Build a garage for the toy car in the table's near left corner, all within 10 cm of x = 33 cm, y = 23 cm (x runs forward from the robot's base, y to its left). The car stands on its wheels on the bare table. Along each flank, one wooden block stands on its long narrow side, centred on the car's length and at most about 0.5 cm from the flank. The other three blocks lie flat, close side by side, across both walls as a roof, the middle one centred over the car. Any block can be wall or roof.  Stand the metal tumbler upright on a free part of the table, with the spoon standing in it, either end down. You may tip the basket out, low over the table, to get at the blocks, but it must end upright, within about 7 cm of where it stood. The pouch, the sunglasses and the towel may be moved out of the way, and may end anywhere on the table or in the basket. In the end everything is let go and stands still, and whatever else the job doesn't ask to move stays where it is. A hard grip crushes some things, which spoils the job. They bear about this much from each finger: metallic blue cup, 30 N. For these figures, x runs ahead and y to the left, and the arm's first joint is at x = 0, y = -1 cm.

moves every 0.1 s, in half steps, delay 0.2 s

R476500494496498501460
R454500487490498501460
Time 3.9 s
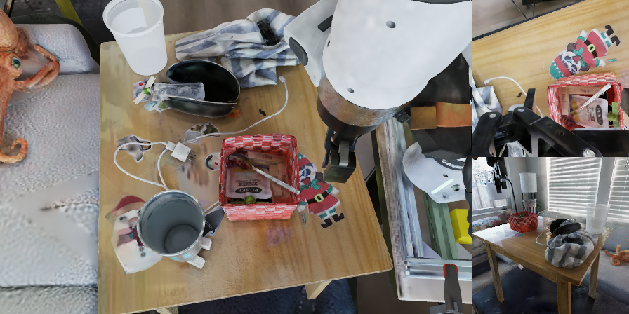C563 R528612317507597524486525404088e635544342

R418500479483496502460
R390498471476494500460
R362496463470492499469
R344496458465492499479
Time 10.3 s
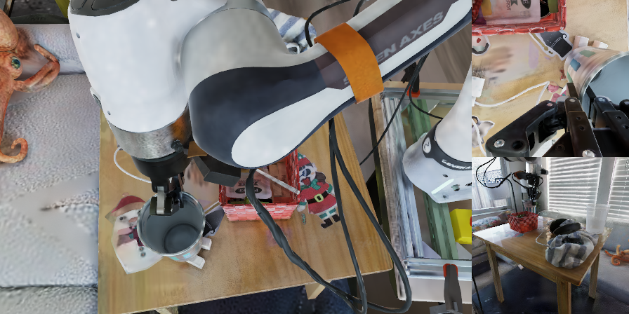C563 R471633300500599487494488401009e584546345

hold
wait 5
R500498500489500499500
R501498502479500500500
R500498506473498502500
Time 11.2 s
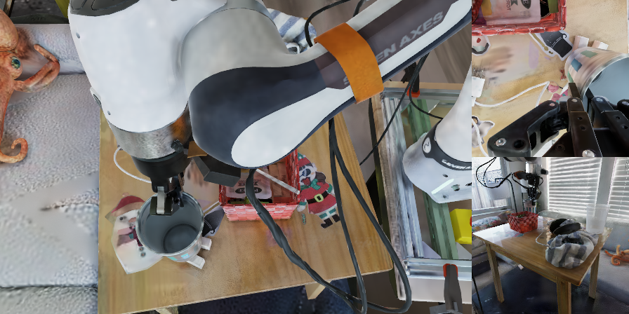C563 R471633300501599487494487401008e584546345

R499500514470496505500
R499500517468496506500
R503498516468498509500
R505476515478498508500
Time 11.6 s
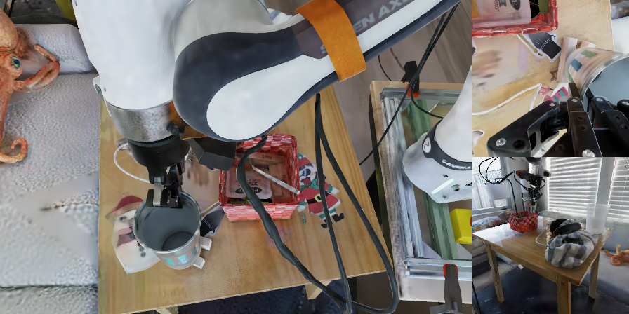C563 R471632300503596471493471404008e584546346

R508456512488498508500
R509436508497498508500
R512422505498496507500
R511438504500496506500
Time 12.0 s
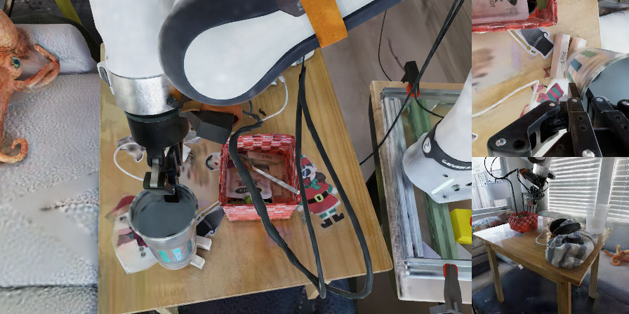C563 R470630301501593462492462408008e585546347

R508460506
R507482508
R505494506
R504498507
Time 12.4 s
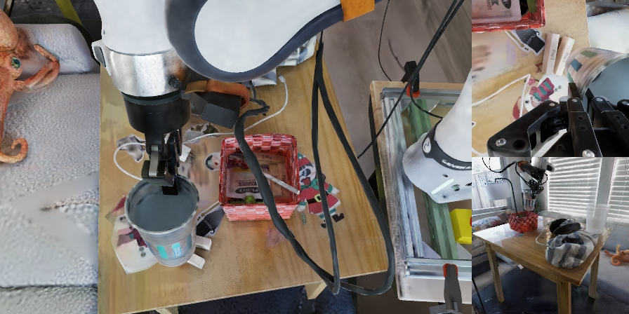C563 R471622301499592462494462408008e588545347

R504498507
R504496505
R504496502
R506498500
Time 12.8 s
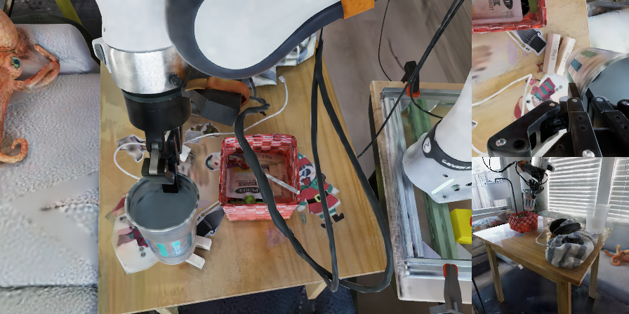C563 R471622301500592462494462408008e589545347

R504498499
hold
R503504500
R503504500
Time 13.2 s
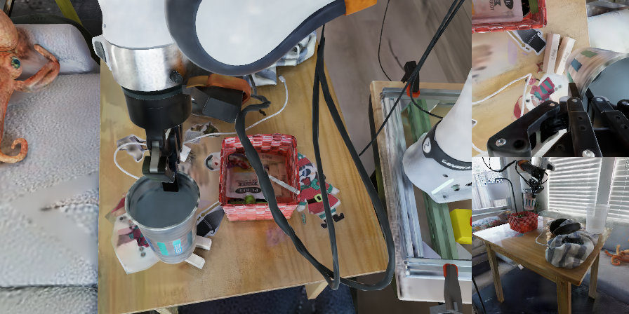C563 R471621301499592462495462408008e589544347

hold
hold
hold
hold
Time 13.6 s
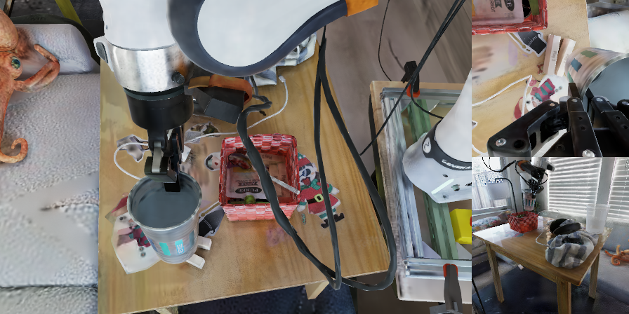C563 R471621301500592462495462408008e589544347

hold
R478470530506496500500
R459440560511494501500
R446436581514492501500
R434446592516490500500
R427468590516490500500
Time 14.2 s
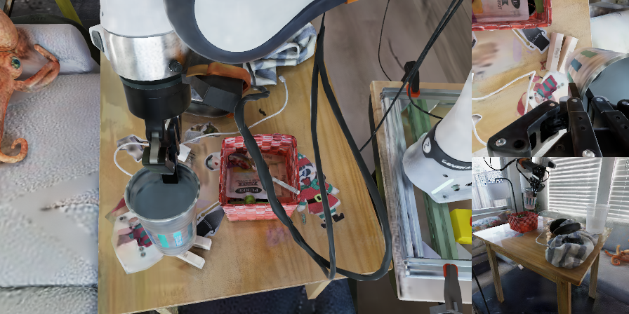C563 R470617305499593464496464407008e589544348

R439490564513492497500
R436502561513492497500
R434508565513492497500
R429506577514492498500
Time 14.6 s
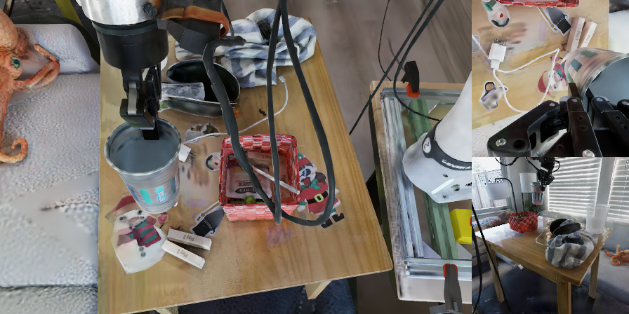C563 R464610317499595469500469405008e584546350

R442506564511494498500
R440506568511494498500
R438506572514492498500
R432504580517492498500
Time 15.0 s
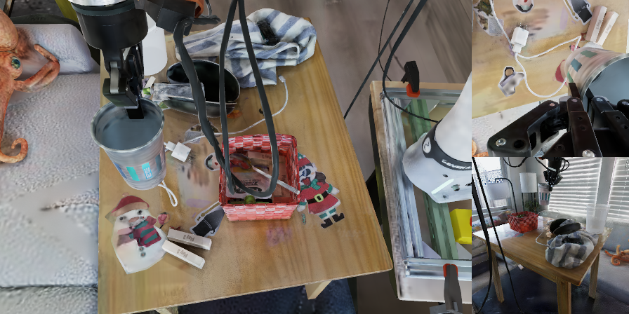C563 R457611327500596473503473404008e577549352

R442504564514494498500
R439506567511494498500
R435508572513494497500
R429508583514492498500
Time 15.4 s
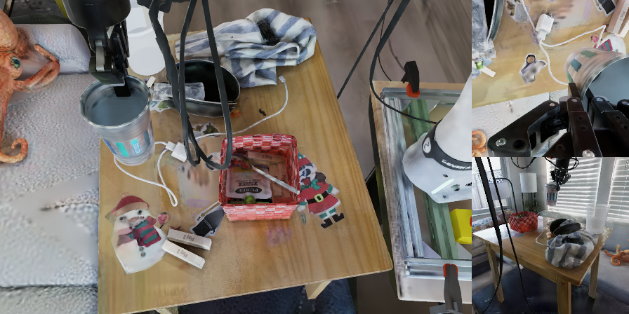C563 R451610336500598478506478403008e570553354

R439508567513494499500
R439522567513494499500
R439534567514494498500
R437544574514494498500
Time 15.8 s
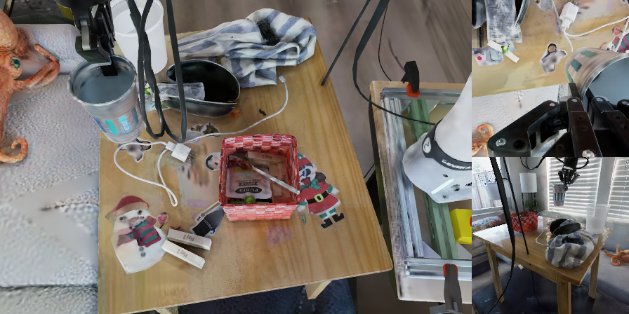C563 R445610346500598482510482402008e563558356

R446566560513496499500
R456588544510498499500
R468596528510498499500
R475578517508500501500
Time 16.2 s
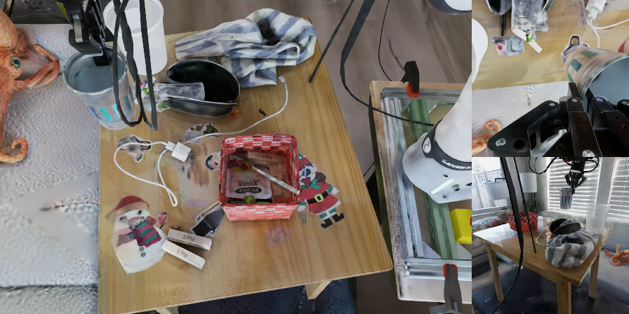C563 R438618355501599486512486402008e556564358

R484572512508500501500
R488562510508500501500
R491556511508500501500
R491552511508500501500
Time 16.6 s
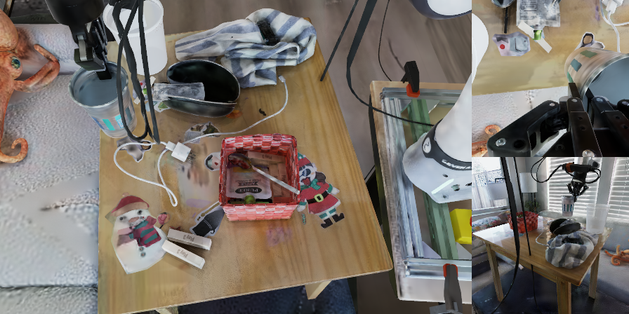C563 R436627356502599486512486402008e554566359

R491546511508500501500
R492540512507500502500
R491538511507500502500
R494536511507500502500
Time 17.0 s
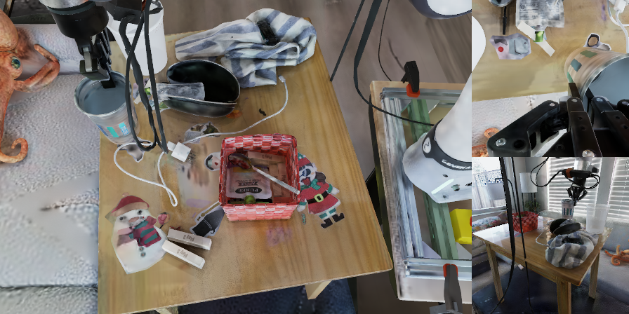C563 R436633356502599486512486402008e554566359

R494534508507500502500
R494532508507498502500
R494526508507498502500
R494518508507500502500
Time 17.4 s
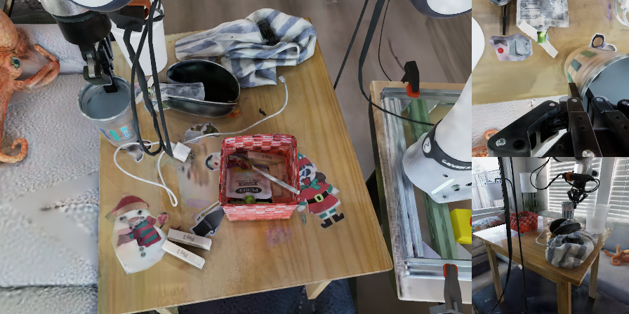C563 R436636356502599486512486402008e554566359

R494514508507500502500
R494510508507500502500
R494510508507500502500
R494510508507500502500
